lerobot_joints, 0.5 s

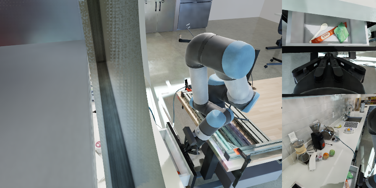R joints -155 -47 159 -214 -107 21, 240 183 -73, 32 -17 -93, 1 -98 19, 1. Camera 631 762 774, -19 -79 -58, -97 24 0
{"j1.pos": -154.6, "j2.pos": -47.5, "j3.pos": 158.7, "j4.pos": -214.1, "j5.pos": -107.2, "j6.pos": 21.1, "grip.pos": 1}

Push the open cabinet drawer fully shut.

{"j1.pos": -159.2, "j2.pos": -42.5, "j3.pos": 156.7, "j4.pos": -222.0, "j5.pos": -104.6, "j6.pos": 16.6, "grip.pos": 0}
